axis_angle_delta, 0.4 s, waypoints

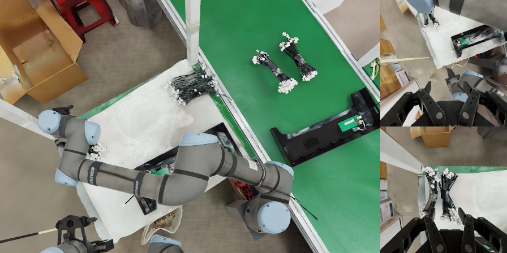R 657 252 140, 0 2 -100, 1 -100 -2, 65. L 241 296 419, 0 0 -100, -34 -94 0, 87. Camera 216 -30 1421, 20 -11 -97, -49 -87 0

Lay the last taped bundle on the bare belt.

right position: 0.9 -1.3 -5.9; rotation: 1.00 0.00 -0.07 10.6; gripper: 5.7
left position: 0.0 0.0 0.0; gripper: 8.8
